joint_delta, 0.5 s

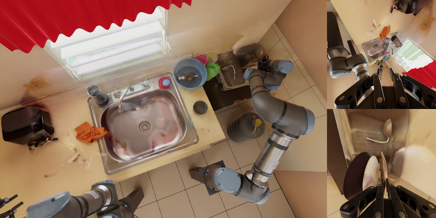R joints -131 -145 -73 -20 98 -122, 606 -960 194, 50 -24 -83, 85 -4 52, 10. L joints -1 -94 -83 -151 67 21, 245 571 586, 38 -79 -49, 86 9 51, 35. Camera 173 -26 1395, 28 -10 -95, -34 -94 0

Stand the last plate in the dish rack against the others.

R499507493500500500513 L500500500500500500501
